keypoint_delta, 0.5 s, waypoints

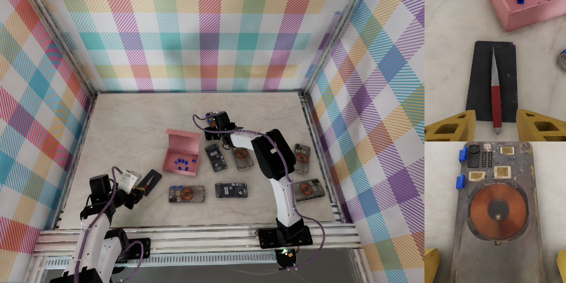R 54 949 639, -16 74 65, 97 -1 25, 92. L -278 899 321, 35 71 61, 87 -1 -49, 31. Camera 965, 2 86 52, 100 -2 0

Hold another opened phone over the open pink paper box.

R498506505494495503503496505 L500500500504500498497500502
